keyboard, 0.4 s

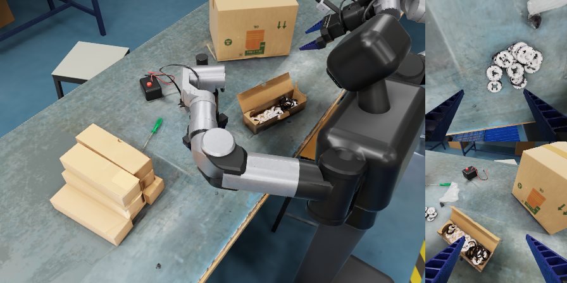R 327 709 1105, -75 59 31, 35 -4 93, 103. L -21 900 772, 0 100 0, 75 0 66, 103. Camera 984, 0 75 66, 100 0 0

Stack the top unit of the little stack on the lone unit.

L> f13 w2 x40
